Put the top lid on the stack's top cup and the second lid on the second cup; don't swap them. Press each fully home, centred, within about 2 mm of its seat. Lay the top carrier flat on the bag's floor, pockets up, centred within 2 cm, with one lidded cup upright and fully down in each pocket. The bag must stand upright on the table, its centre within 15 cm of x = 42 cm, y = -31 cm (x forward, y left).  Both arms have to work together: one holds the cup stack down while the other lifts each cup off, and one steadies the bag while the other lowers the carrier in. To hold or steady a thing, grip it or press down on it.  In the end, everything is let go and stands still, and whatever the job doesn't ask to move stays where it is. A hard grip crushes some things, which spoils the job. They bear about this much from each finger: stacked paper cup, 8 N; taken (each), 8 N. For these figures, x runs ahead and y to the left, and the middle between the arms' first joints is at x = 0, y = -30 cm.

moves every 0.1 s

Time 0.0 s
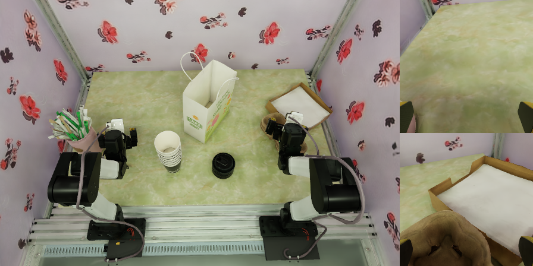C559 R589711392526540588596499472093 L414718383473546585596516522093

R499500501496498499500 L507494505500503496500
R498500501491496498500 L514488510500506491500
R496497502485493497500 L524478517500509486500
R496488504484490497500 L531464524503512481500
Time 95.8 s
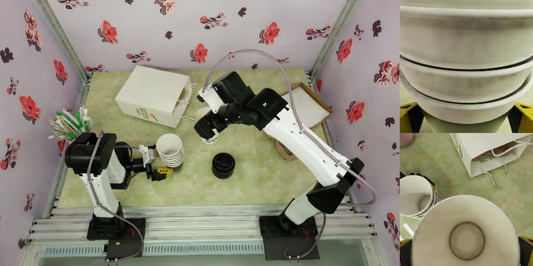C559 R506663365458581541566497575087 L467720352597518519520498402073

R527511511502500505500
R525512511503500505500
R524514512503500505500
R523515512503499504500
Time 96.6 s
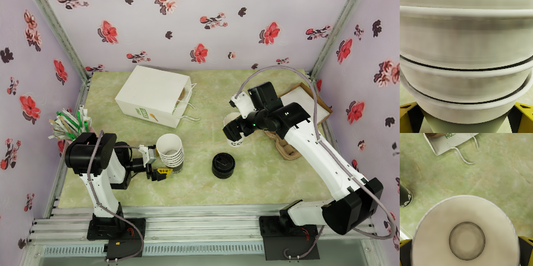C559 R530679372465582544576498565087 L467720352597518519520498402073

R520517513505499504500
R520519513506499504500
R520520513506499504500
R519520513506499504500
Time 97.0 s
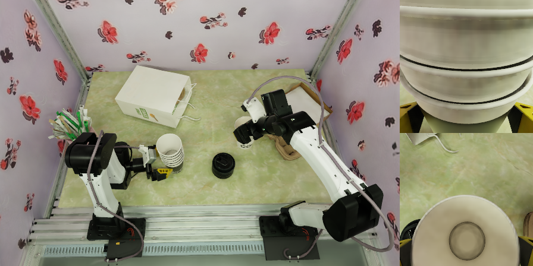C559 R541689374468583546580498559087 L467720352597518519520498402073

R517522513506499504500
R514524513507498504500
R511523512507498504500
R505523511507496504500
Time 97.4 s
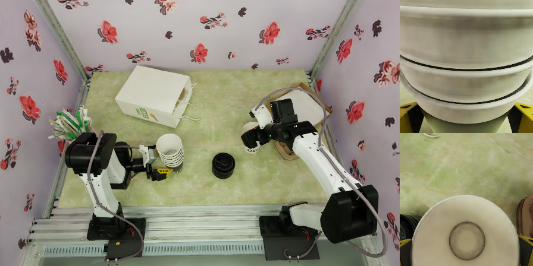C559 R550701376470583548583498555087 L467720352597518519520498402073

R499518511508496504500
R496516510508495504500
R494511509507495504500
R494508509506495504500
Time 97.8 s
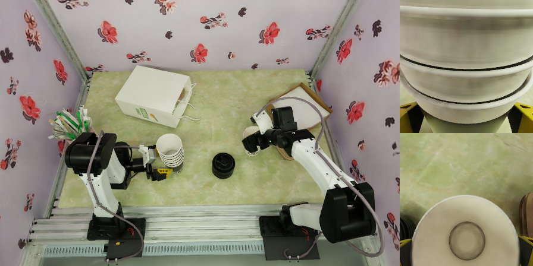C559 R551708376470581550583497555087 L467720352597518519520498402073

R493506509505495504500
R493508507504495503500
R493509506503495503500
R493510505502496503500
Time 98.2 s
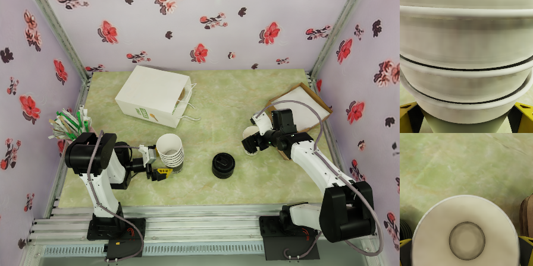C559 R551710377469580552583496555087 L467720352597518519520498402073

R493508504501496503500
R493508504501496503500
R493509504501496503500
R493509503501496503500
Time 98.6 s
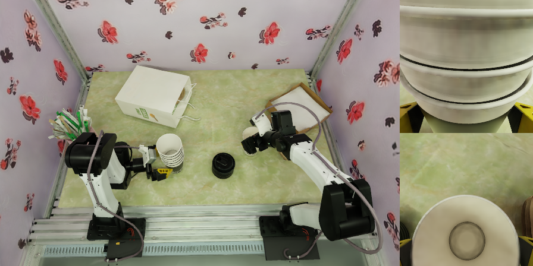C559 R551712377469579553583496555087 L467720352597518519520498402073

R493507502501496503500
R493503503501496503500
R493503502500496502500
R494503502500496502500
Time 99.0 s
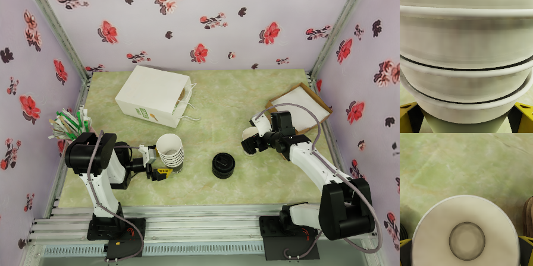C559 R551712378469579553583495555087 L467720352597518519520498402073

R494503502500496502500
R494503501500496502500
R496503499499497501500
R497503498
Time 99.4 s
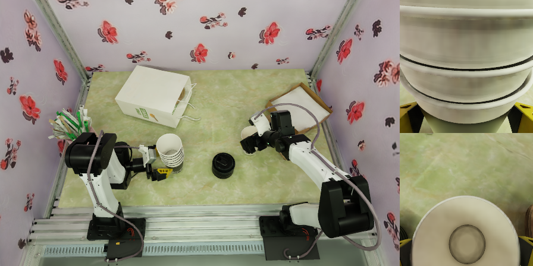C559 R550712379467577554582495557087 L467720352597518519520498402073

R498503497
R499503497
R499503496
R499503496
R500503496
R500503496
R500503496
R500503496
R500503497498500501506
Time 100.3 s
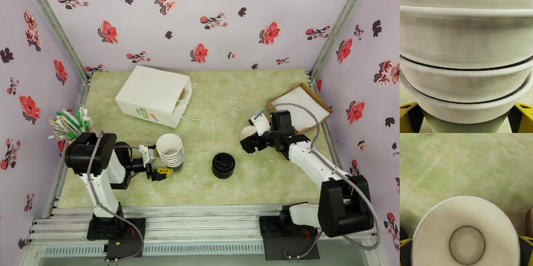C559 R549712379466577553581496558087 L467720352597518519520498402073

R500503497498500501506
R500502498
R502496503
R502494505504501499500
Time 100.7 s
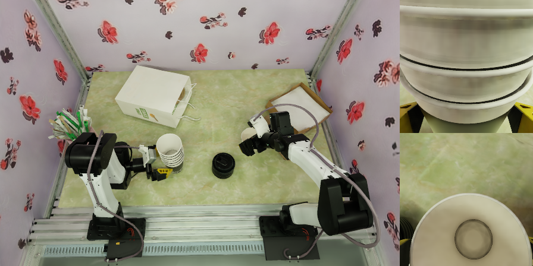C559 R549715377464580549581499559091 L467720352597518519520498402073

R502494505504501499500
R502486505504501499500
R501477505503501499500
R497469501500502498495
R491462500497502497495
R484466495492504494495
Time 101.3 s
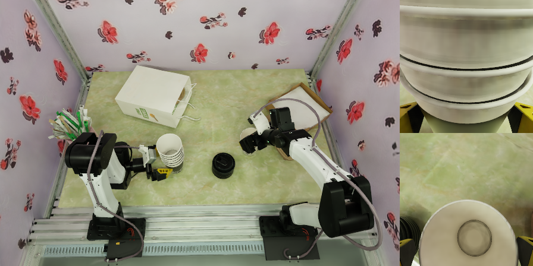C559 R547708377465581548581500559087 L467720352597518519520498402073

R478478486486505491500
R477492478481507488500
R480503475478509486500
R482507474477511484500
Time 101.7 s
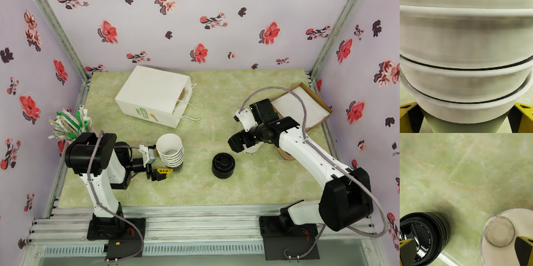C559 R536705371471590533580504559086 L467720352597518519520498402073

R483504475478512483500
R483503475480512482500
R484503474481512482500
R494502481486510485500
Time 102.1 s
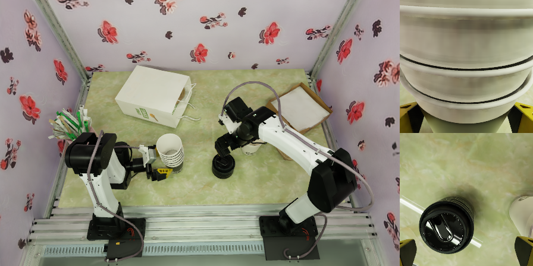C559 R527707365483597517584505555086 L467720352597518519520498402073

R498505483488509486500
R499505485490508486500
R495506485490506487500
R495505487492505489500
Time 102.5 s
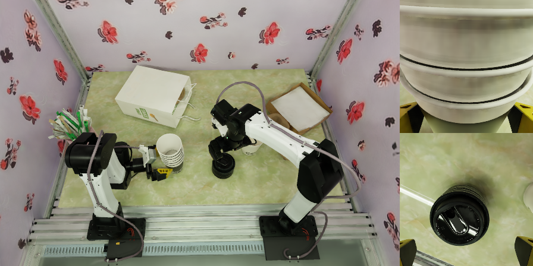C559 R523711360493600505587503549086 L467720352597518519520498402073

R500505491494505490500
R502504493496504491500
R501504495497503492500
R500504495497502492500
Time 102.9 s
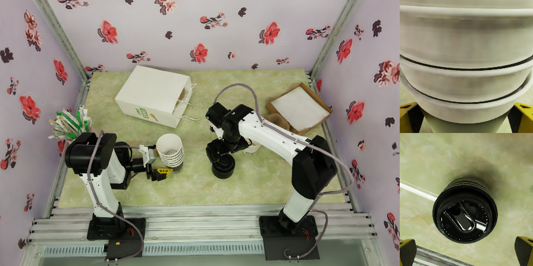C559 R522714358497600500589502546086 L467720352597518519520498402073

R500504496497501492500
R499504496497501492500
R501503496498501493500
R502500497499501494500
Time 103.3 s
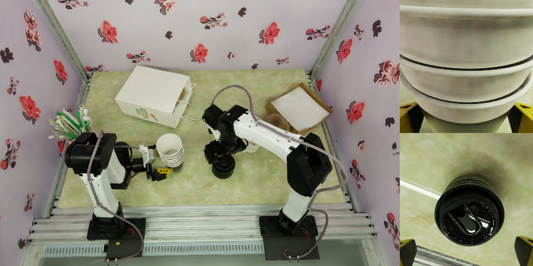C559 R521716357500600497589502545086 L467720352597518519520498402073

R503498498500500494500
R504498499500500494500
R504498499500500494500
R504498499500500494500
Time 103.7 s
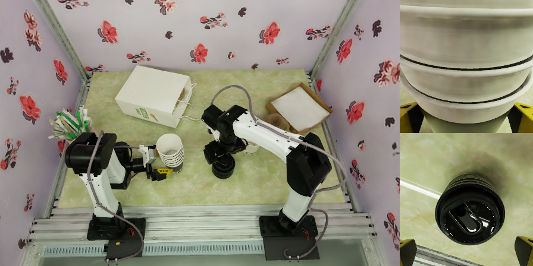C559 R521716357501600497589501545086 L467720352597518519520498402073

R504498499500500495500
R504499499500500496500
R503500500
hold
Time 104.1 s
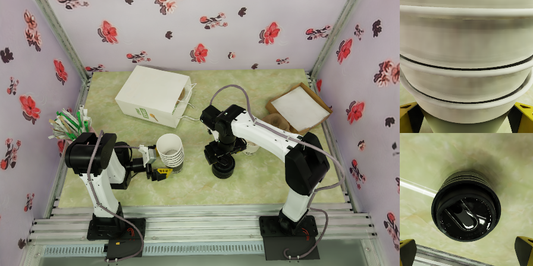C559 R522715356505600497589497545086 L467720352597518519520498402073

hold
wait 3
R494506505503500503500
R490512509505500506500
R493518506504500505500
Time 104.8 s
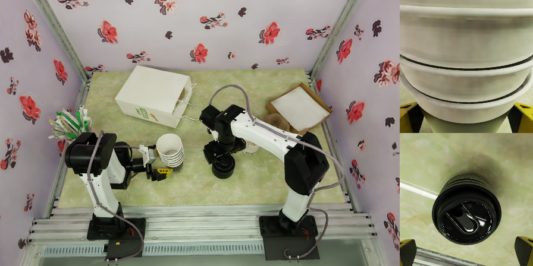C559 R521716357504600498589497545086 L467720352597518519520498402073

R497523501502500503500
R501521497500500501500
R500518498
R499517499
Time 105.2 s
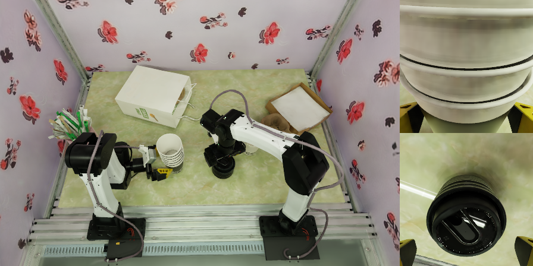C559 R521721356504600498589497545086 L467720352597518519520498402073

R499515499
R499514499
R500514498500500501500
R500513498
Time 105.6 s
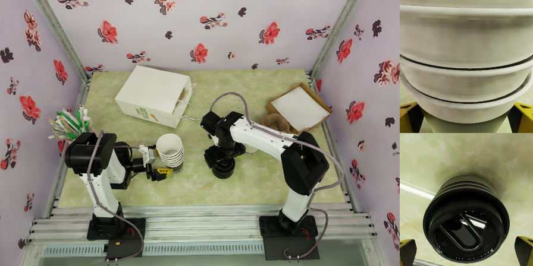C559 R522723356504600498589497545086 L467720352597518519520498402073

R501514497499500500500
R502515496
R502514496
R501511497
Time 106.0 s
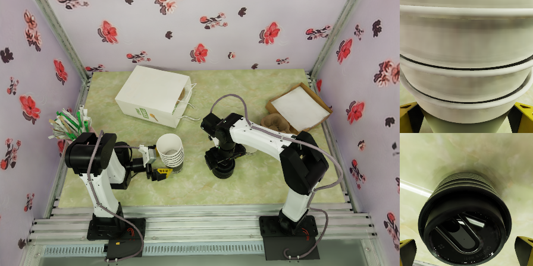C559 R522724355505600497589497545086 L467720352597518519520498402073

R500509499
R500508499
R500508499
R500508499
R500507499
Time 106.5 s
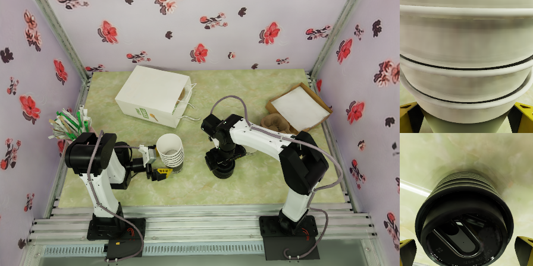C559 R523726355505600497589497545086 L467720352597518519520498402073

R499504500
R499502500
hold
hold
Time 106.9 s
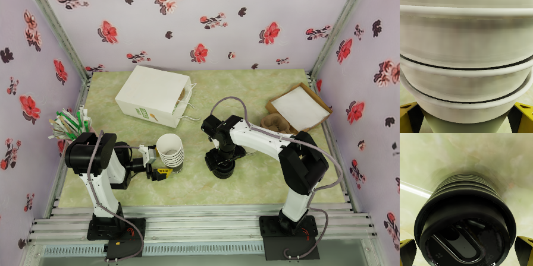C559 R522727355504600498589497545086 L467720352597518519520498402073

hold
hold
R500499499499500500495
R500499499499500500495
R500499499499500500492
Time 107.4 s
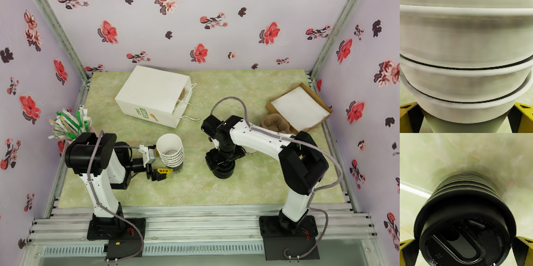C559 R522727355504600498589497545080 L467720352597518519520498402073

R500499499499500500495
hold
hold
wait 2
R500499500500500499495
